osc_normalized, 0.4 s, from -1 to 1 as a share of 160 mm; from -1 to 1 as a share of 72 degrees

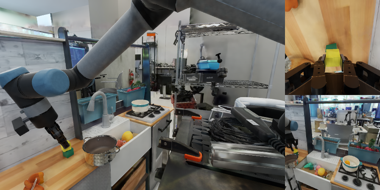R 748 141 66, -11 -34 -93, 95 -32 1, 28. Camera 260 453 373, 41 -88 -23, -91 -42 0

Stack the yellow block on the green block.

[0.006, 0.011, 0.042, -0.001, 0.001, 0.001, 0.02]
